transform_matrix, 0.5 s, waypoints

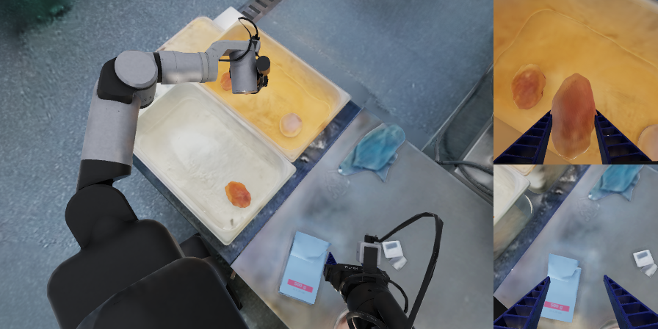R 394 -150 244, 35 42 -84, 77 -64 0, 75. L 521 470 139, 36 35 -86, 69 -72 0, 54. Camera 202 19 958, 16 24 -96, 83 -55 0
right matrix: 0.536 0.767 0.352 0.394 0.643 -0.641 0.419 -0.150 0.547 0.002 -0.837 0.244; gripper: 0.075
left matrix: 0.624 0.692 0.363 0.521 0.597 -0.722 0.351 0.470 0.505 -0.002 -0.863 0.139; gripper: 0.054

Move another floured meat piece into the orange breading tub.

right matrix: 0.536 0.767 0.351 0.394 0.643 -0.641 0.419 -0.150 0.547 0.001 -0.837 0.244
left matrix: 0.663 0.642 0.386 0.543 0.553 -0.767 0.326 0.491 0.505 -0.002 -0.863 0.065; gripper: 0.051
